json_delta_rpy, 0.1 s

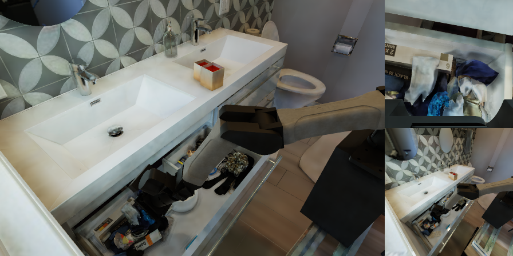R 401 382 -203, 58 25 -77, 39 -92 -1, 45. Camera -7 565 535, 58 -50 -64, -65 -76 0

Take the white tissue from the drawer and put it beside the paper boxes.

{}
